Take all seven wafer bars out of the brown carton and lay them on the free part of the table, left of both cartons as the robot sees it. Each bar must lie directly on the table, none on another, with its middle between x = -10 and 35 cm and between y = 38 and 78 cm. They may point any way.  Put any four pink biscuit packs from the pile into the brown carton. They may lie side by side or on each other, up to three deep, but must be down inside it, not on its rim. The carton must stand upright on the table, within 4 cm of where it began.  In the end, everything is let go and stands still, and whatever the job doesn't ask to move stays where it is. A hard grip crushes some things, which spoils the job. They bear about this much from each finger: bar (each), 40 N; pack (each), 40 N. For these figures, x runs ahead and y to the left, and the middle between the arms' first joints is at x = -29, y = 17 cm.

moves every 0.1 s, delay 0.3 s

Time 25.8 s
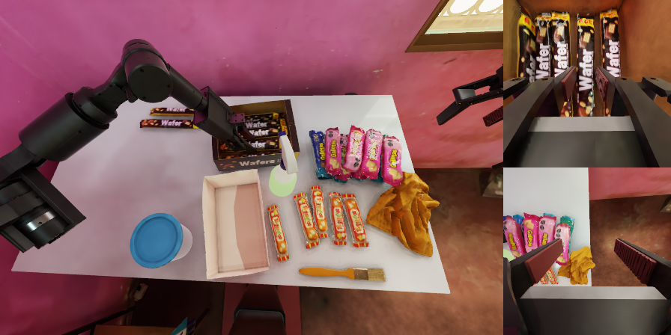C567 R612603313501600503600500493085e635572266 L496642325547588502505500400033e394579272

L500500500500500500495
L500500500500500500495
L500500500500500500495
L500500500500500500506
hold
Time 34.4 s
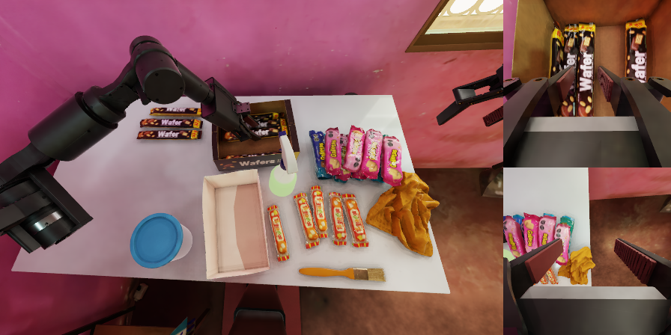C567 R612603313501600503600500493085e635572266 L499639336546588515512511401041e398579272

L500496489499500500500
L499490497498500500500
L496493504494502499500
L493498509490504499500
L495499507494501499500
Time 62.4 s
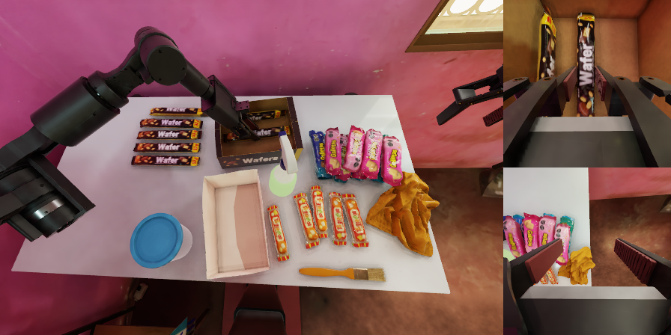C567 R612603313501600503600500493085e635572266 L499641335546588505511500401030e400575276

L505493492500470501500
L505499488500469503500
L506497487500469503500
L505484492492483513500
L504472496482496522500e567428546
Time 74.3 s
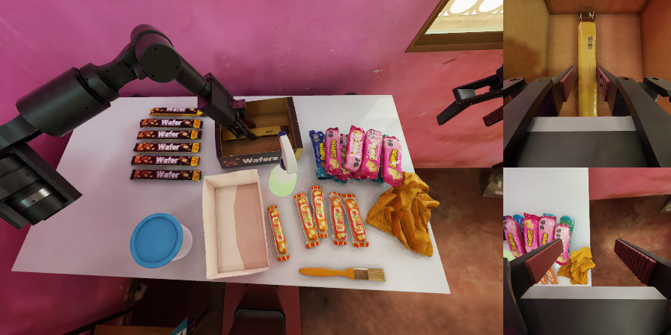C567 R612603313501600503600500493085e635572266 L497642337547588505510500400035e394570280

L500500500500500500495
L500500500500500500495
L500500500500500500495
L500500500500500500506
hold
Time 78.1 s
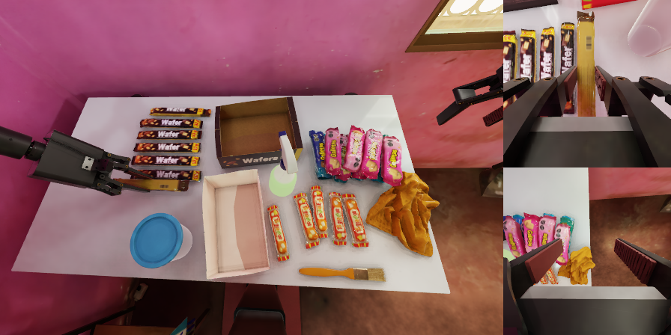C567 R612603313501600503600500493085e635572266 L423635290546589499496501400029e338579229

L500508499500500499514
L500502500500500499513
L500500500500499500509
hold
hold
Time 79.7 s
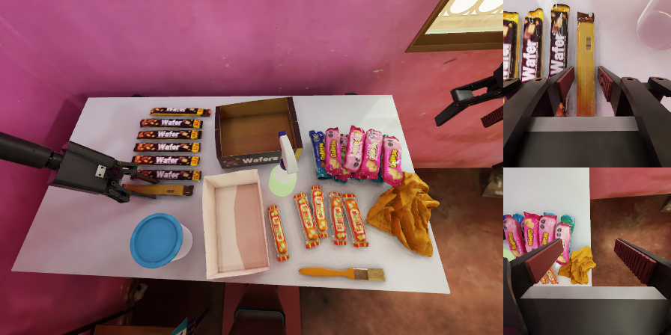C567 R611603313501600503600500493085e634573266 L423642290547588499497500400041e339580226

R442504497504499499492 L479449502500501500524
R439503498505500500489 L478453502501500500532
R438503498505501500493 L480459502501500501518
R438504497505501500489e466497506 L486472501501500501516
R437504496505500500493e468495506 L491483502501501500508
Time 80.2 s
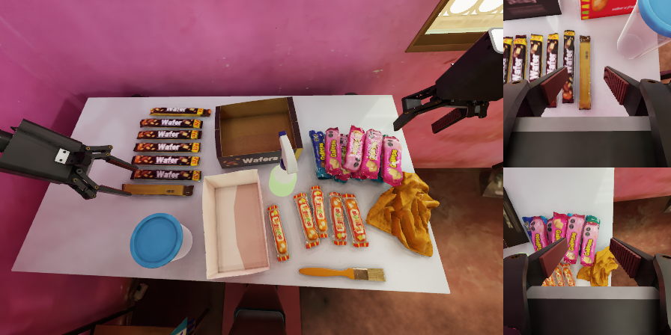C567 R586605312502599510599499488071e622574268 L417620290547588498497499400065e334575232

R447509497504499500491 L496492501500500500505
R454513498504500500495 L498498500
R472524498 L499500500
R486532498
R496528498e510508492
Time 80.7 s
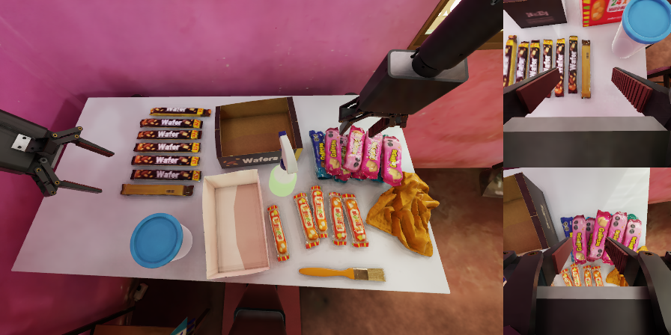C567 R556609313503598519599500485056e605575270 L413609290547588499497500400083e330570236

R500520499e511504496
R501510500
R501503499
hold
hold
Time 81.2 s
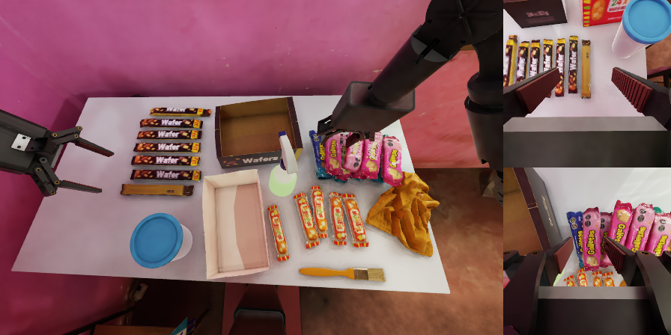C567 R550620313503598521599500485055e604578266 L413609290547588499497500400083e330570236

hold
R501507500
R501515500
R501518499
R501517499
R501515499
R501513499e508501498
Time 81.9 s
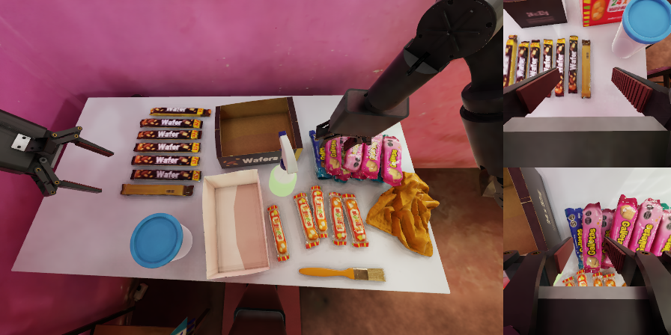C567 R550624313502598520599501486055e606580264 L412609290547588499497500400083e330570236

R500507499500500500495e507499501
R501502500500499500495
R500500500500500500491
R500500500500500500491
R500500500500500500491
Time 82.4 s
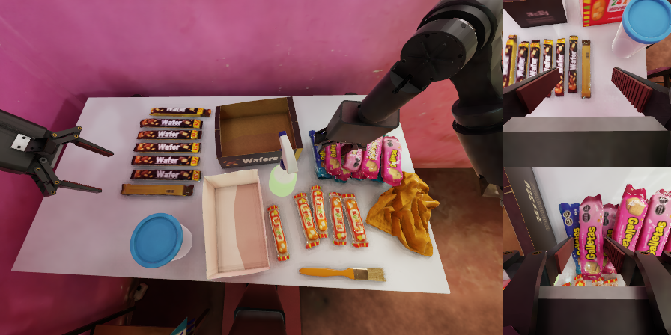C567 R550630313503598521599500485052e609581262 L412609290547588499497500400083e330570236

R500500500500500500491
R500500500500500500491
R500500500500500500491
R500500500500500500491
R500500500500500500495
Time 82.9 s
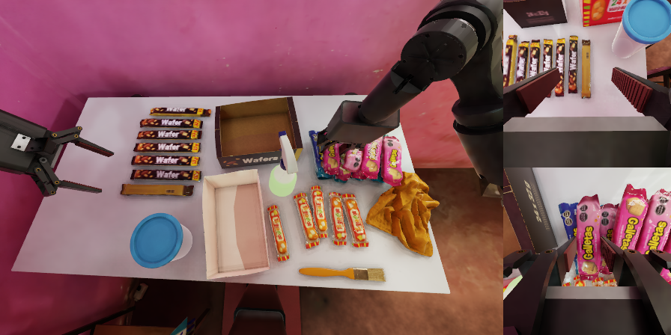C567 R551630313503598521599500485039e609581262 L412609290547588499497500400083e330570236

R500500500500500500495
R500500500500500500495
R500500500500500500506
hold
hold
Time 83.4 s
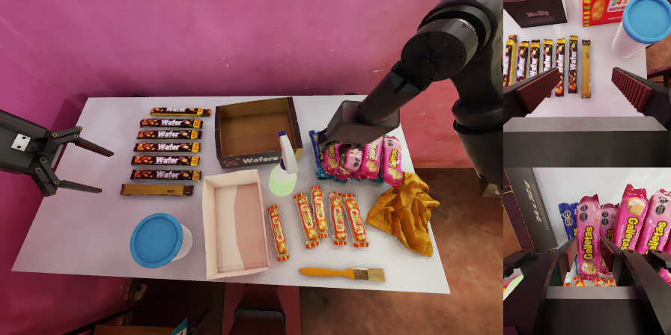C567 R551630313503598521599500485038e609581262 L412609290547588499497500400083e330570236

R500493500
R500486500
R497474502
R493465506501499500500
R479470515501497500500
R467479523500496500500
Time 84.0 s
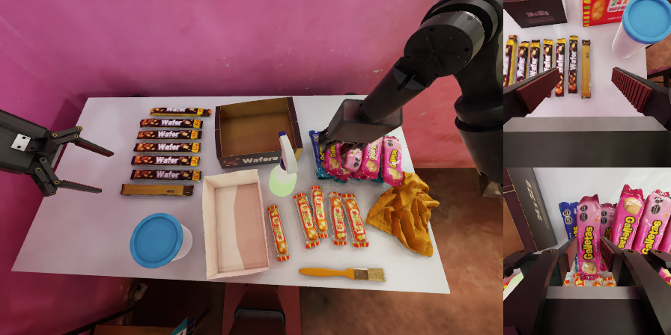C567 R551627312503598520599499486038e607580264 L412609290547588499497500400083e330570236

R455490529500495500500
R449497532500495500500
R445500526500494500500
R443500519500494500500
R440500510500494501500
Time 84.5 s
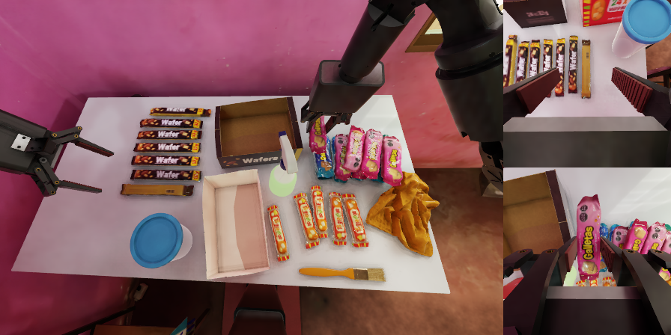C567 R536616323502598520600500492038e594569273 L412609290547588499497500400083e330570236

R438500504500493501500
R442500498500493500500
R446500494500494500500
R462500493500496500500
R476499495500497500500
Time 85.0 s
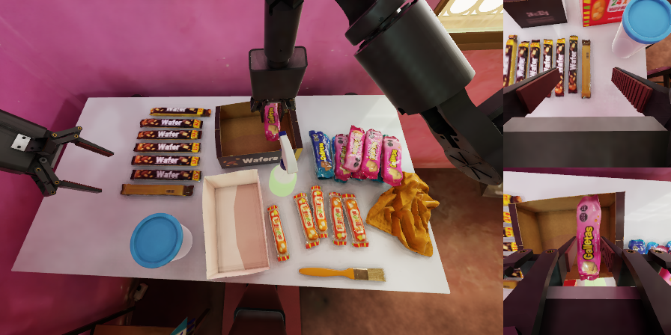C567 R506617332499598520600501504038e572557275 L412609290547588499497500400083e330570236

R489500498
R497499499
hold
hold
R498506497
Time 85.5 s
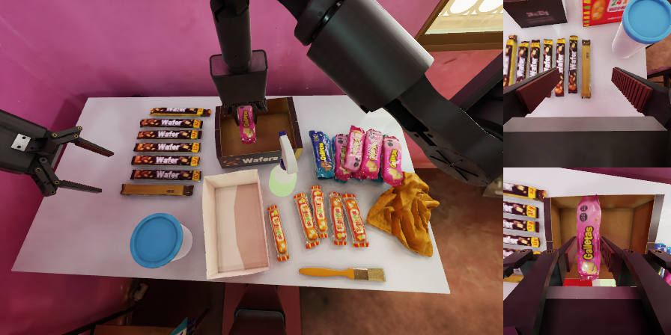C567 R492617330498598520600500510038e560551273 L412609290547588499497500400083e330570236

R497511494
R498525495
R499537497
R500542497
R501543498
R501533498e505505500
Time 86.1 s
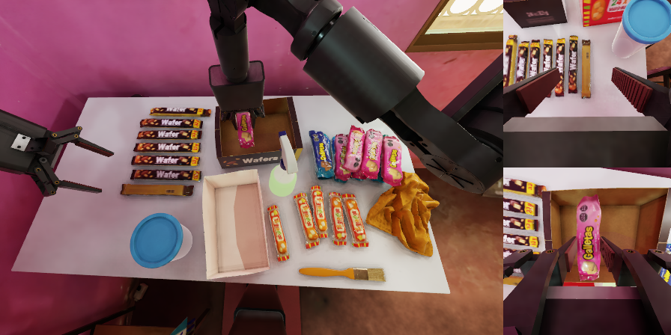C567 R491623329497598521599501510038e561553272 L412609290547588499497500400083e330570236

R501522498e504500502
R501516499
R500511501
R500506500500500500514
R500502500500500500512
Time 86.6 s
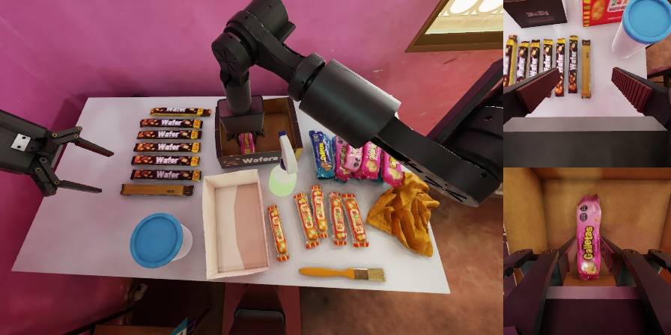C567 R491641328498598520599500510038e562558269 L412609290547588499497500400083e330570236

R501502500500500500508
hold
hold
hold
hold
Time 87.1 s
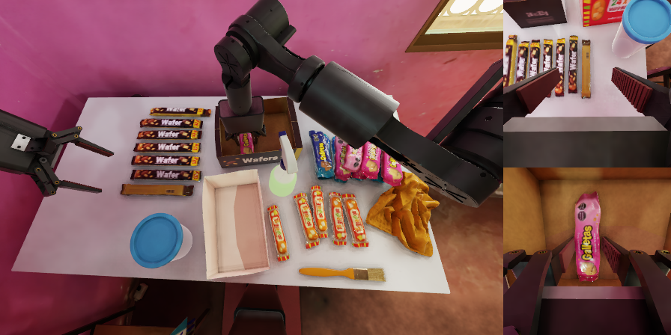C567 R491643329497598520600501510047e562558269 L412609290547588499497500400083e330570236

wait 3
R500493499
R500485500
R500466500
R500450501
R499440502
R499435502
R518452499500503500500
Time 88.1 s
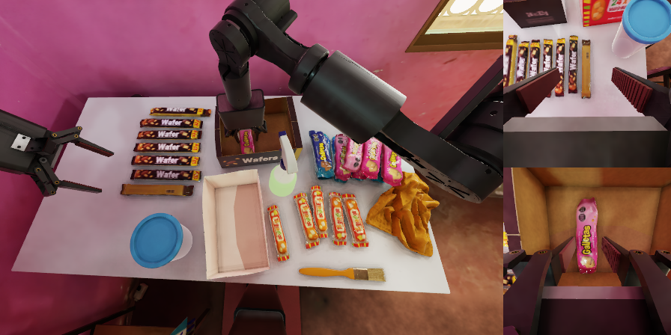C567 R491634328498598520599499511047e563556271 L412609290547588499497500400083e330570236

R537470495500506500500
R554487493500508500500e542519513
R562495492501509500500e549524510
R567499491500509499500
R566499491500510499500
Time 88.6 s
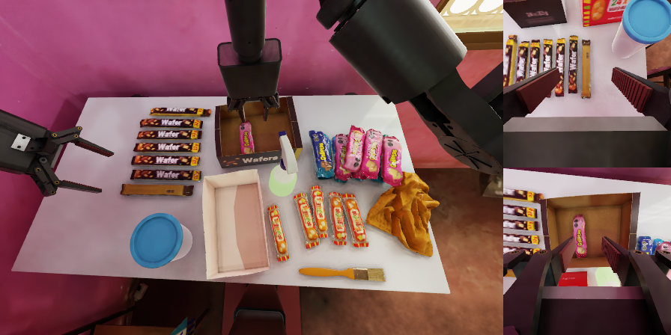C567 R501609327498598521600501504047e568552276 L412609290547588499497500400083e330570236

R566499491500510500500
R566499490500510500500
R567499491500510500505
R566498491500510500505
R557505492500509499505
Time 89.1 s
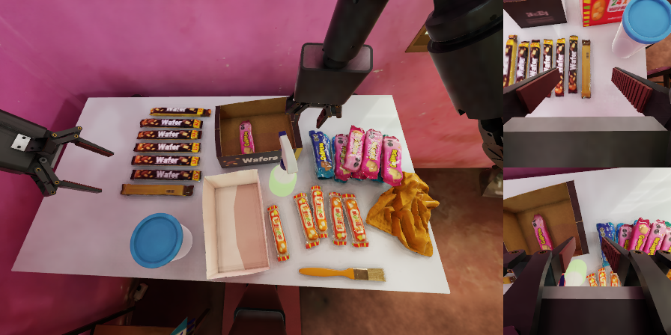C567 R534608320503598521599500486047e593563278 L412609290547588499497500400083e330570236

R548512493500507499500
R530525495500504500500
R514536498
R505531499
R502523498
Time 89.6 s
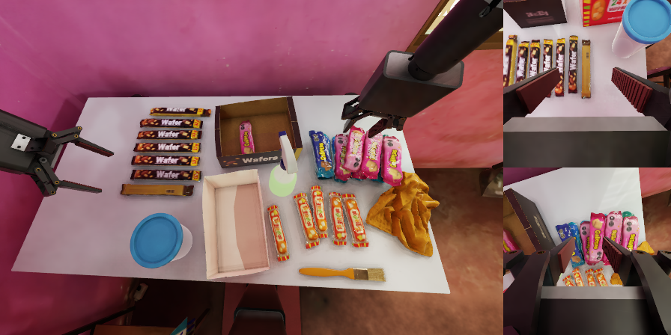C567 R562611315506598520596500471050e613570273 L412609290547588499497500400083e330570236

R501512499
R501503499e505497501
Re504496503
hold
hold
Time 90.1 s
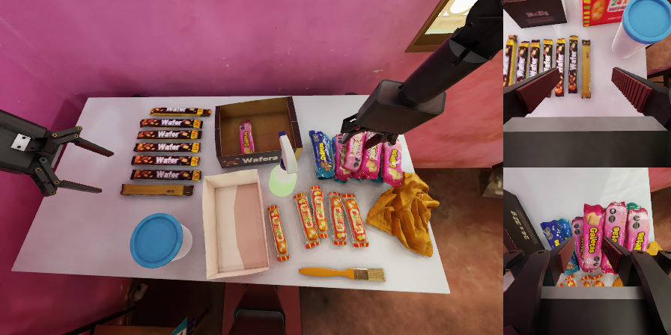C567 R564622314506598520595500470050e619576267 L412609290547588499497500400083e330570236

hold
R496502505
R491503510500501500500
R489504510
R490506509
R495508505
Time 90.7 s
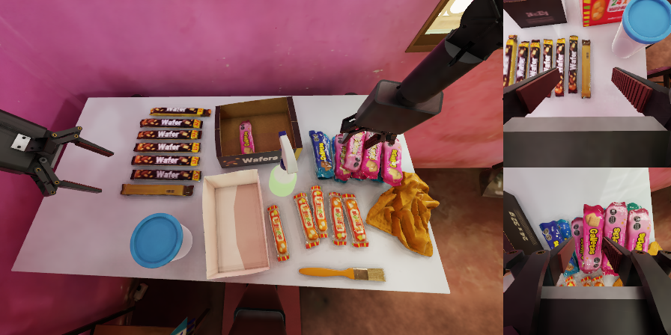C567 R564623315506598519595500470050e620575268 L412609290547588499497500400083e330570236

R498508501
R497505501
R494501502e499495505
R492500502e497493506
R491500503
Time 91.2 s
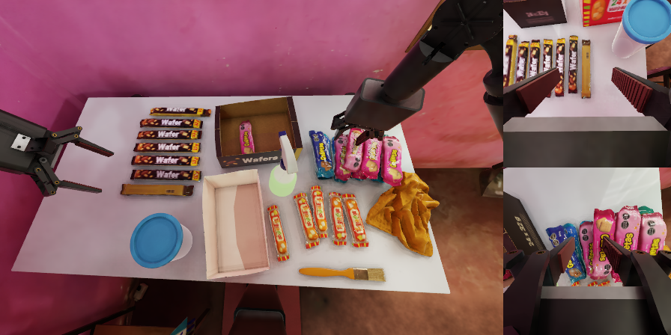C567 R560626319506598520595500469050e617574269 L412609290547588499497500400083e330570236

R491500502
R492500502
R496495501
R499491500
R508492495
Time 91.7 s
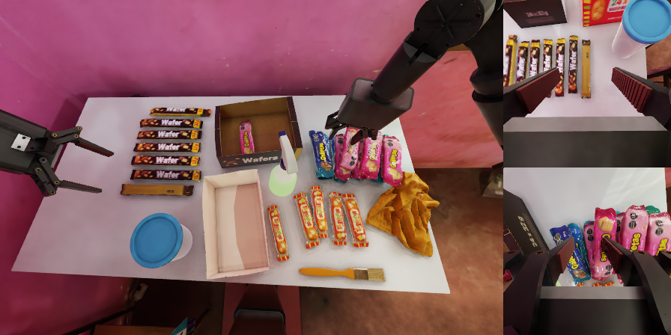C567 R557626320507598520595500469051e615573270 L412609290547588499497500400083e330570236

R516496489
R517499490
R514500492e517498499
R507500495e511496501
R503500499
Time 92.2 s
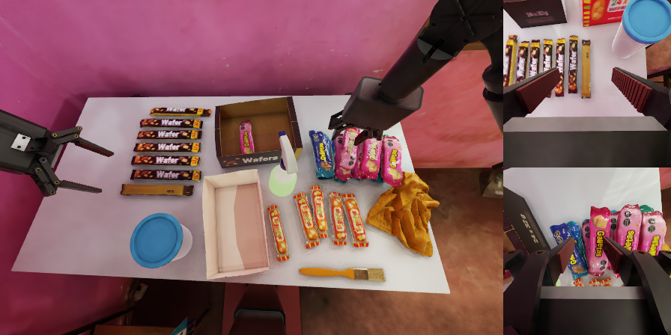C567 R559623317506598520595500470051e616573270 L412609290547588499497500400083e330570236

hold
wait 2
R502505499
R503509498
R503512498
R501513499
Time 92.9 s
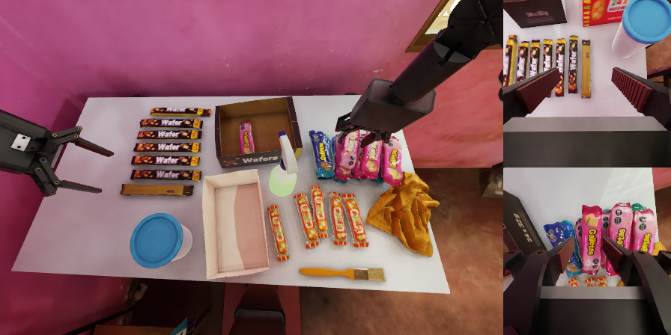C567 R562623316506598520595500469051e620572269 L412609290547588499497500400083e330570236

R500512499
R500511499
R500506499500500500495e505497501
R501502500500500500495e504496503
R501500501500500499495
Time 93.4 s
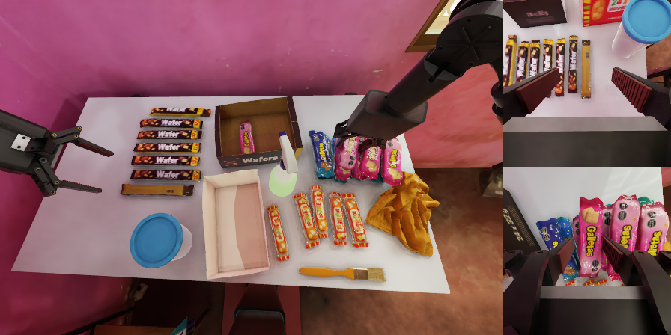C567 R563629315506598520595501470051e622574267 L412609290547588499497500400083e330570236

R500500500500500500491
R500500500500500500491
R500500500500500500491
R500499500500500500491
R500500500500500500495
